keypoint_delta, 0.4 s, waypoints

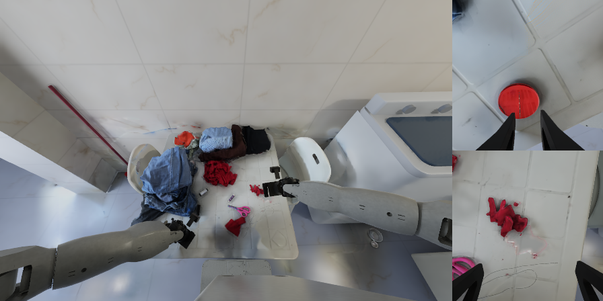R 239 777 321, -6 93 37, 99 1 14, 89. L -205 885 106, 3 100 1, 85 -2 -53, 25. Base. Camera 930, -1 81 59, 100 1 0

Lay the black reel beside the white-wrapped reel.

R500500500496500499504500501 L503469541524502513473499519 B500500500
